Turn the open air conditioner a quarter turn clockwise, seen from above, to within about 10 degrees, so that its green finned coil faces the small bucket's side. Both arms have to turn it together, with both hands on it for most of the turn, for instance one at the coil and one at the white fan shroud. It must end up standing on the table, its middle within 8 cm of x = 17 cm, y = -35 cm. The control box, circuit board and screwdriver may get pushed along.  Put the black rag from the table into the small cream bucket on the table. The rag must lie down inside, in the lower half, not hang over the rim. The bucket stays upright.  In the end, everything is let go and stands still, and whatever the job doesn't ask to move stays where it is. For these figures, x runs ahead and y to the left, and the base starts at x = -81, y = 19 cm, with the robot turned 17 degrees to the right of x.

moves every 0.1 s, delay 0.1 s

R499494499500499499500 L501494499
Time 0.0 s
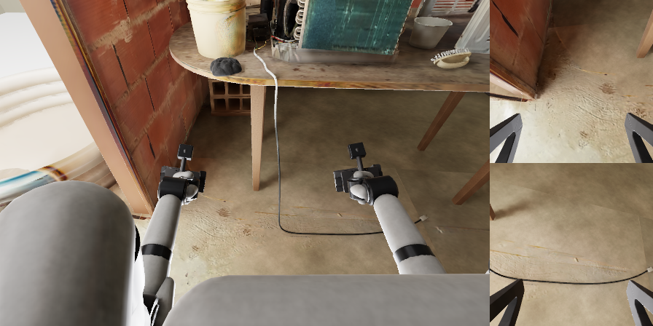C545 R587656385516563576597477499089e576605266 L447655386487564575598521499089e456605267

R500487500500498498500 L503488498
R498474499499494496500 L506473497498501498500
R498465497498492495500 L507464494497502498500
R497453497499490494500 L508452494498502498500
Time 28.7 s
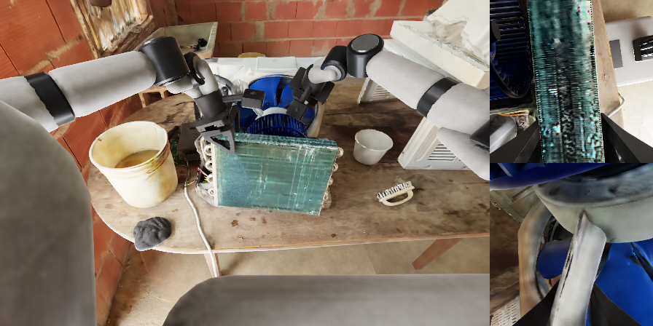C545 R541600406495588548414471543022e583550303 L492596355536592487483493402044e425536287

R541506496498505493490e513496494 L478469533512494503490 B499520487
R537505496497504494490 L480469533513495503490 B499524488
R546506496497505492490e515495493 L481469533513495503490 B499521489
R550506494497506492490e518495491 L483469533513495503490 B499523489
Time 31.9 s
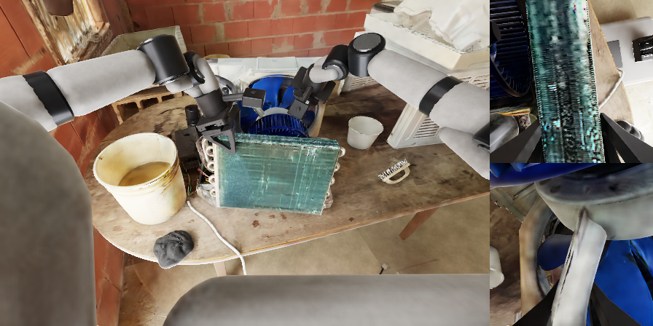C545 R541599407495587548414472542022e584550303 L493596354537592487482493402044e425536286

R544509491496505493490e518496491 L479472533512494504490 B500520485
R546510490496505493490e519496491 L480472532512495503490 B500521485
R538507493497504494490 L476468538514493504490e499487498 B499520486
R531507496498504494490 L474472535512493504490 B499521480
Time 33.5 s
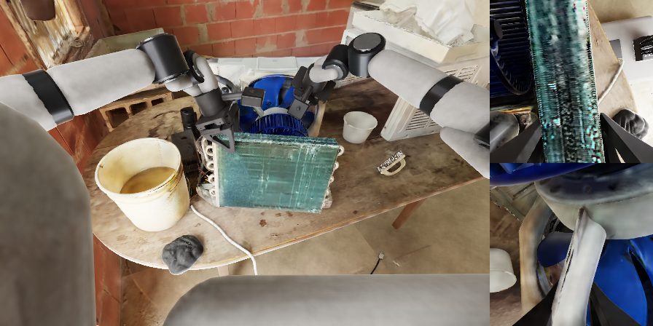C545 R542599407495587549414471543022e584550303 L493595355536592487482494402044e425535287

R533507494497504494490 L478472532512494503490 B500521484
R531507496497504494490 L477472533512494504490 B499520483
R537508494497504494490e512498494 L478472533512494504490 B500520482
R534508494497504494490 L478473533512494504490 B500522484
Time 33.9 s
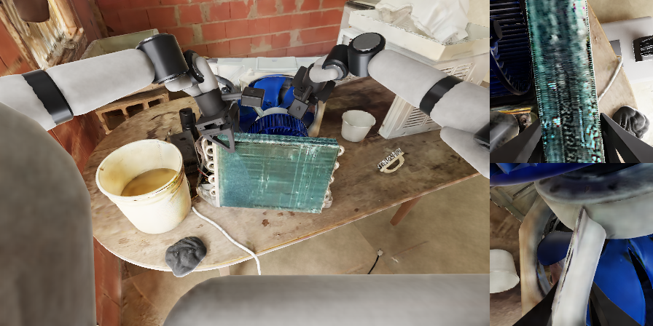C545 R542599406495587549414471543022e584549303 L493595355537592487482493402044e425535287

R532508495497504494490 L477473533512494504490 B499523483
R532508496497504494490 L477473533512494504490 B499523483
R530508496497504495490 L472468539514492504490e498487497 B498521480
R527508496497504495490 L471473535512492504490 B498518479
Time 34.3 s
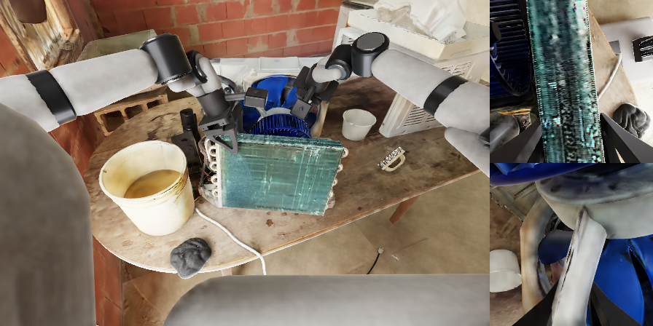C545 R544599406496587548414472543022e585549302 L495595354537592487481494402044e426536287

R525508496497503495490 L471473534512492504490 B499520476
R524508496497503496490 L470473534512492504490 B499520477
R531509494497504495490e510498495 L467469539513491505490e497486496 B500520481
R530508494497504495490 L473473535512493504490 B499521483
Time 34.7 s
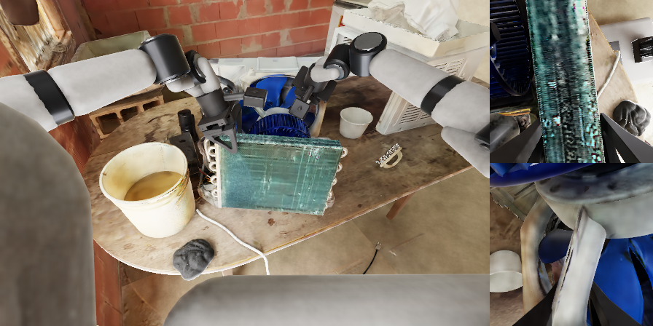C545 R542599407496587549414472543022e584549303 L493595354537592487482493402044e425536286

R539510494497505494490e513498493 L476473535512494504490 B499523482
R545510492497506494490e518498491 L474469540514493504490e499488499 B500520486
R537509493497505495490 L478473535512494504490 B499523485
R536509495497505494490e510497495 L477473534512494504490 B499521483
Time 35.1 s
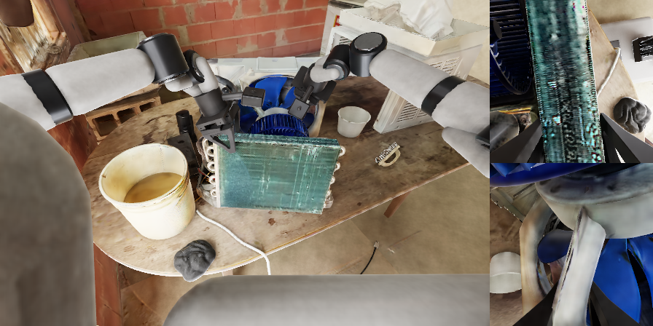C545 R542599406495587549414471543022e585550303 L493595354537592487482493402044e425535287

R532508495497504494490 L476473534512494504490 B499522482
R528508496497504495490 L473473535512493504490 B498521481
R528509496497504495490 L472473535512493504490 B499520483
R529509496497504495490 L472473535512493504490 B499521481
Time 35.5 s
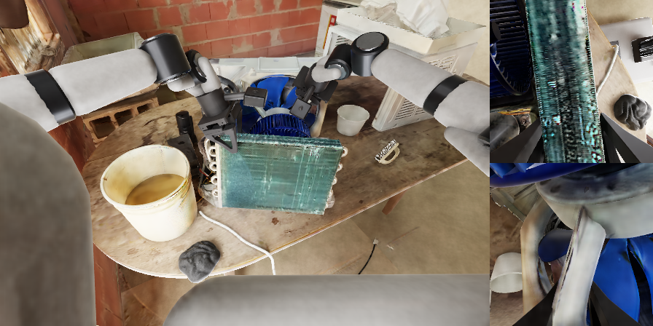C545 R543599406496587548414472543022e585549302 L494595354537592486481493402044e425536287

R527509496497504495490 L472473535512492504490 B499518481
R525509496497503495490 L470474535512492505490 B499519480
R531510494497504495490e510499495 L471473535512492505490 B499518482
R529508494497504495490 L472473535512492504490 B500519485
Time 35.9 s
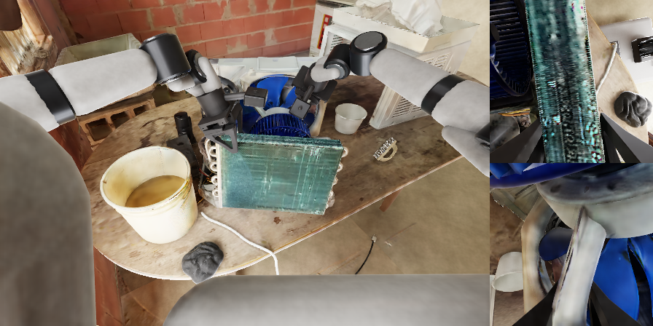C545 R543599407496587549414472542022e584549303 L494595354537592486481493402045e425536287

R537510491496505495490e515499492 L474473535512493504490 B500520483
R536511492496505495490e513500493 L473474535512493504490 B500522481
R539512490496505495490e516500492 L473474534512493504490 B500519482
R541511489496506495490e518500491 L474474534512493504490 B500520482
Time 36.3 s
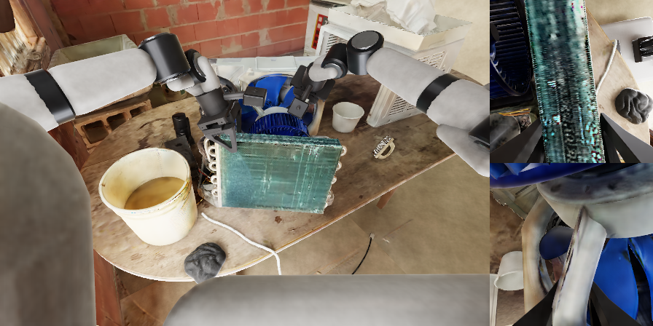C545 R542599408496587549413473542022e583549304 L494595355537592487481493402045e426536287

R539513488495506496490e518500491 L473474533512493504490 B500520480
R532510491496504496490 L473474533512493504490 B500521477
R534510493496504495490e512498494 L472474533512493504490 B500522476
R529509493496504496490 L473474533512493504490 B500518483
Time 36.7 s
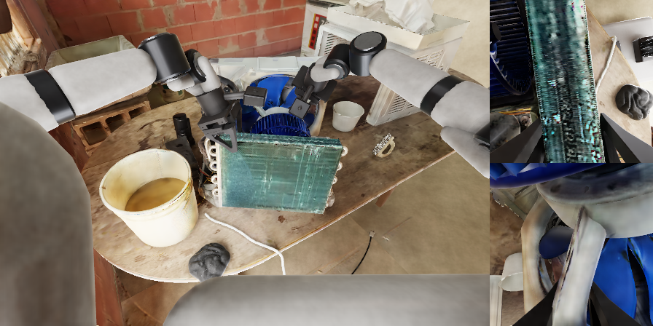C545 R543599407496587549414472543022e584550303 L494595355537592487481494402045e426536287

R532510494496504495490e510498495 L473474534512493504490 B499519483
R540511491496505494490e515498493 L476474533512493504490 B500520483
R535509492496504495490 L477474533512493504490 B500521486
R541510491496505494490e517498492 L477474533512494504490 B500522483
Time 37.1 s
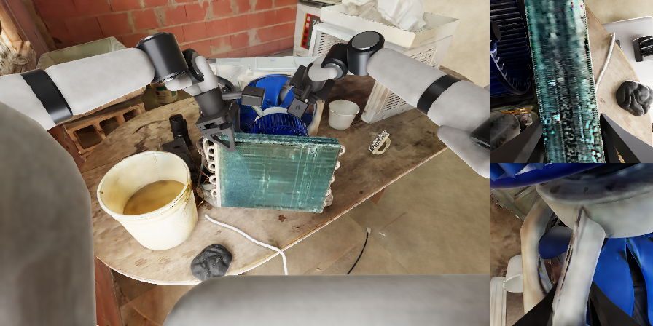C545 R542599407495587549414472542022e583549304 L493595355537592487482494402045e425535287

R541512490496505494490e517498492 L476474533512493504490 B500518484
R534510491496505495490 L475474533511493504490 B500515485
R526509494497504495490 L467471538513491505490e497486495 B499509489
R524509495497503496490 L468475535512492505490 B499504492
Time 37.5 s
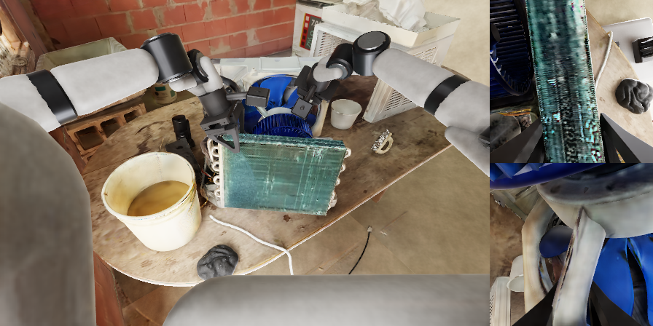C545 R544599406496587549414472543022e585549303 L495595354537592487480494402045e426536287

R525509495497503495490 L470475535512492505490 B499501494
R526509495497503495490 L470475535512492504490
R526509495497503495490 L470475535512492504490
R526509495497503495490 L471475535512492505490
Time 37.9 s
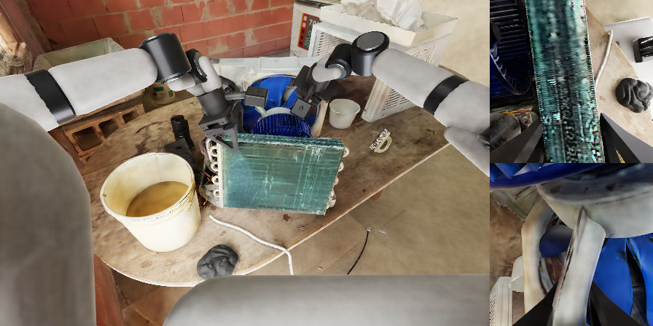C545 R544599406496587549414472543022e585549303 L495595354537592487481494402045e426536287

R525509495497503496490 L473476533511493504490
R523508496497503496490 L475478530510493504490
R519507496498502497490 L479482525508494503490
R515505497498502497490 L484486520507496502490
R511504498499501498504 L489490514505497502490
R506503499499501499500 L493494508503498501490
R505502499499500499514 L496496506502499500514
R504501499500500499513 L498497504501500500506
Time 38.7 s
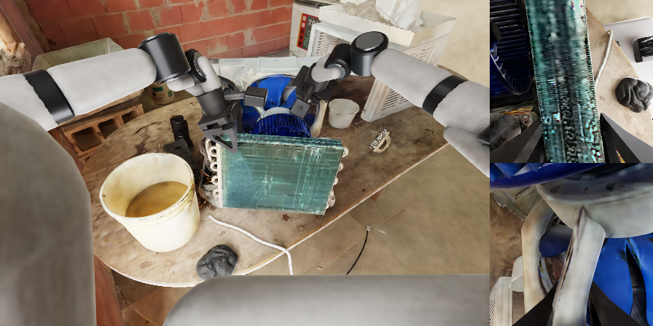C545 R543599406497587548414473543026e585549303 L494595354537592487481494402045e425536287

R504500500500501500522 L498497504501500500526
R502499501501501502514 L499497500499500500520
R501492498501501502508 L498494499498500500512
R498485495501500503500 L497490499
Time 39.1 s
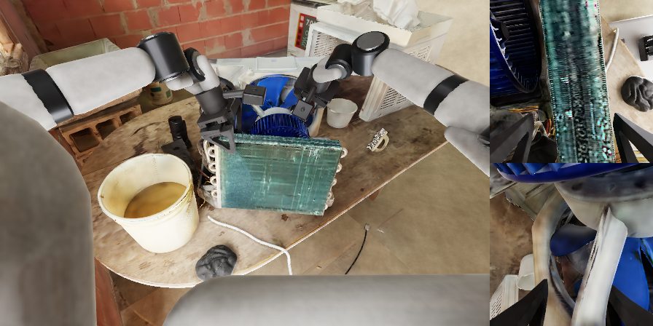C545 R545599405499588547413475543048e586549302 L493594356537592490482497402069e425535287

R499474489 L494483499
R501467486 L492478498
R503459486502501501532 L491474497
R503457487503502502532 L493473495497501499500
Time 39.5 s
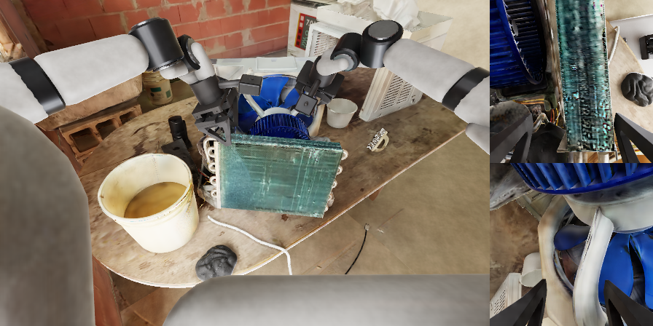C545 R545591399498589546413476543056e591546300 L491588358536593491483498402070e425533286

R497455492503501502519 L498472488497501499500
R495455497502500502500 L504470482497502499500
R495457504502500503500 L509471477497502500500
R493458508503499503500 L510474477e499477490
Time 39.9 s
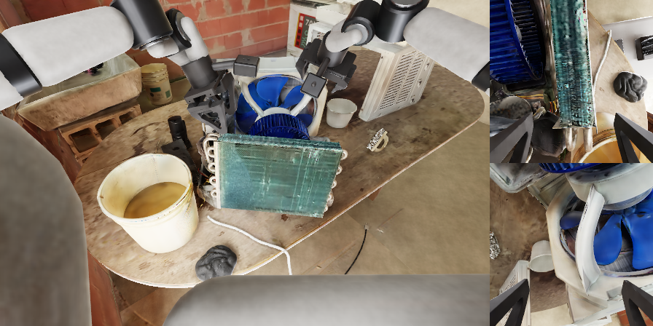C545 R547577396500589546414477545080e594540298 L490578355537593491483498402070e424527283

R494469508502500503500 L508481480497501500500e500481492
R489479505501499504500 L505486486
R490487503502499504500 L503493491
R493491502502499503500 L502497493
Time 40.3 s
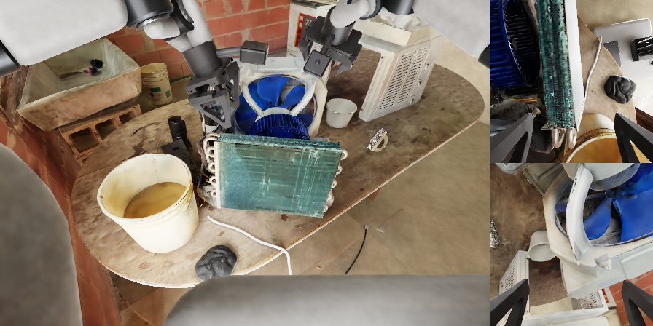C545 R547568398500589546414477545080e593535299 L493572350536593491482498402070e423522281

R494493502502499503500 L501498494
R493493502502499503500 L501498494
R493492502502499503500 L502498494497501499500
R493492502502499503500 L502498494497501499500
R495493502502500503500 L501498496
